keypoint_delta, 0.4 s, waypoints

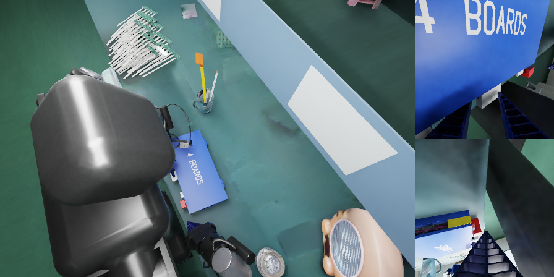R -76 895 38, -50 77 41, -82 -27 -50, 0. L -159 932 255, 28 73 -63, 29 -69 -67, 42. Camera 969, 0 91 42, 100 0 0

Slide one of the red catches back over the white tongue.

R491512526 L499502502500501502499500502
